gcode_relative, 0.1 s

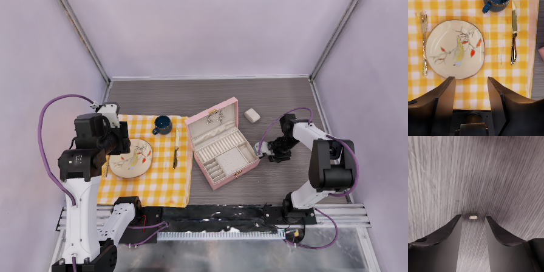R 246 -292 22, -6 28 -96, 97 23 1, 30. L 195 309 284, 74 0 -68, 0 -100 0, 40. Camera -168 20 947, 50 1 -87, 0 -100 -1

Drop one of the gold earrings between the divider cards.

T1 G91 G1 X0.2 Y-0.3 Z0.5 A0.0 B0.0 C0.0 S30.0
T2 G91 G1 X0.0 Y0.0 Z0.0 A0.0 B0.0 C0.0 S40.0
